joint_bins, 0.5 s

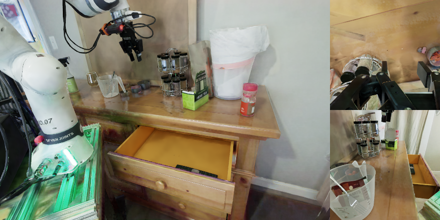R joints 31 -29 7 -148 2 129 3, 342 262 239, 16 10 -98, -55 83 -1, 48. Camera 214 -590 360, 25 86 -45, 94 -33 -10

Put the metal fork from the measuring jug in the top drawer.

135 136 150 132 132 138 153 140
